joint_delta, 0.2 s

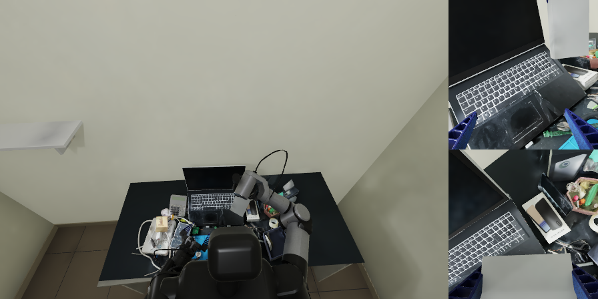R joints -79 -42 38 -97 -58 109 1, 478 -133 308, 41 -10 -90, -51 -85 -14, 87. L joints 26 42 -22 -131 55 -5 138, 331 130 209, 86 -51 -9, -51 -83 -23, 103. Camera -97 1 1313, 68 -2 -73, -5 -100 -2

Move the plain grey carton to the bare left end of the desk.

R462508553506456465552486
